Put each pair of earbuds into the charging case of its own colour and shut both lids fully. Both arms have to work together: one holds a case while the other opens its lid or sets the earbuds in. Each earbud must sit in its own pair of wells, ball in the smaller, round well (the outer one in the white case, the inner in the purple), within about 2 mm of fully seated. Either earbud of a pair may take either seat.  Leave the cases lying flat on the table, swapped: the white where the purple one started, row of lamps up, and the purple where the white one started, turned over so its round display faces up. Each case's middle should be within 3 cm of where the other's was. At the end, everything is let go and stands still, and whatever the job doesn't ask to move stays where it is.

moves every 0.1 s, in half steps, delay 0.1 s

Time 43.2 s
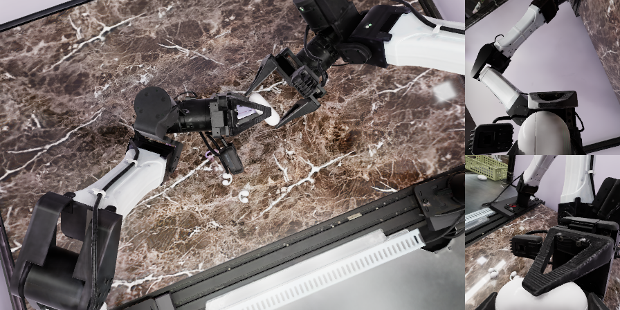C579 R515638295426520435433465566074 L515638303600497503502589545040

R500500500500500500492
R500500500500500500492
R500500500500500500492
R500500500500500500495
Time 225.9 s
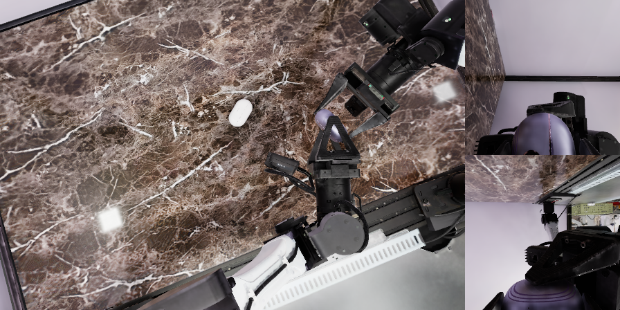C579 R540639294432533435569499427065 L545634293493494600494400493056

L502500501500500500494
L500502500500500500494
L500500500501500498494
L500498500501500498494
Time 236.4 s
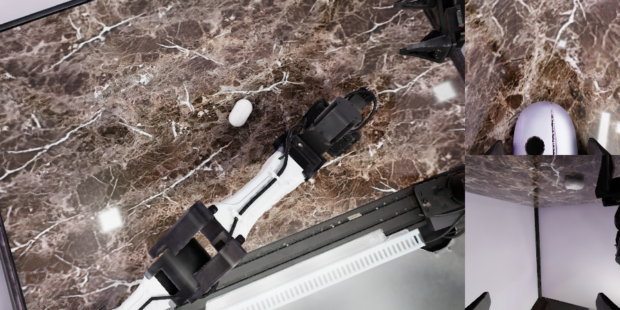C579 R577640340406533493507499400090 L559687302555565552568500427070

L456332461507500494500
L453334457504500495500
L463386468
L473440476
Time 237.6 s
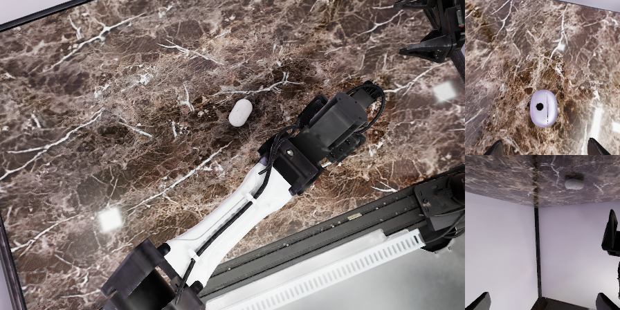C579 R577640340406533493507499400090 L552662295556564552568500427070

L501482503
L501496503
L501506503
L501506503
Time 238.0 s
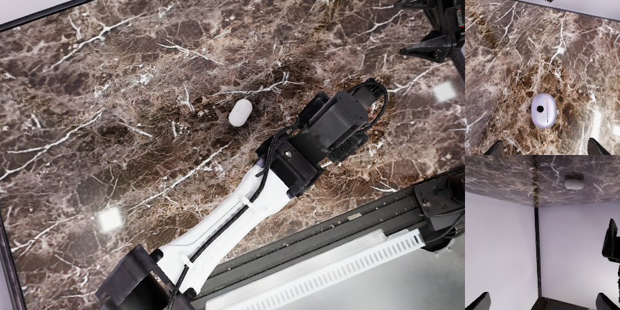C579 R577640340406533493507499400090 L552659295557562553568501427070

L501506503
L501506503
L501506503
L501506503
L501508503
L499508502
L499508502
L499508502
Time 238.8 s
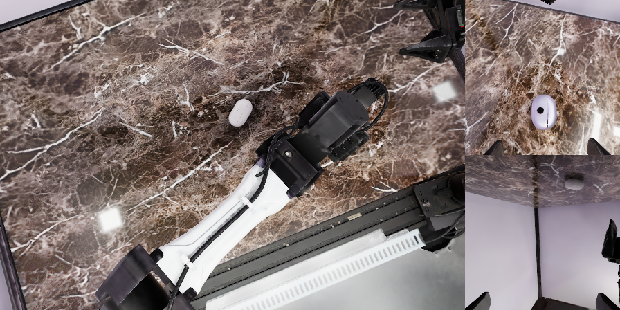C579 R577640340406533493507499400090 L552659296558562554568501427070

L500510500
L500508500
L500508500
L500508500
L500508500
L500508500
L500508500
L500508500
L500508500
L500508500
L500508500
L500506500
L500504500
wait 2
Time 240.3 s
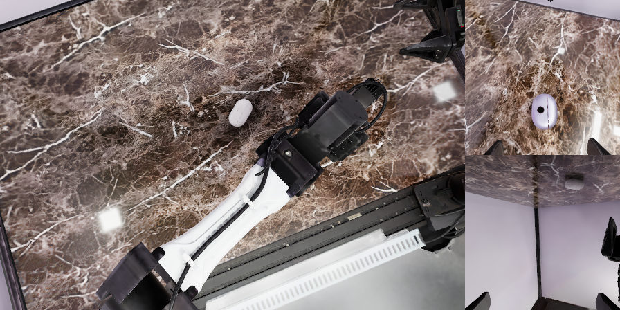C579 R577640340406533493507499400090 L552660296557562554568501427070

hold
hold
hold
hold
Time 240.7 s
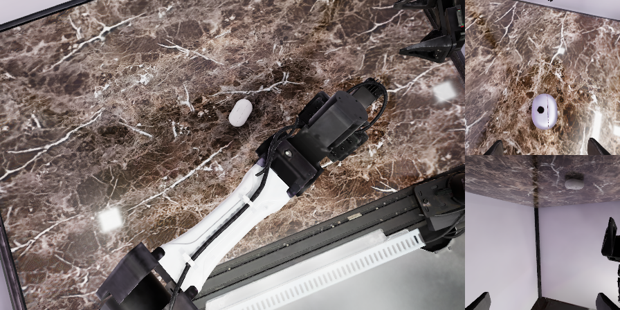C579 R577640340406533493507499400090 L552660296557562554568501427070

done
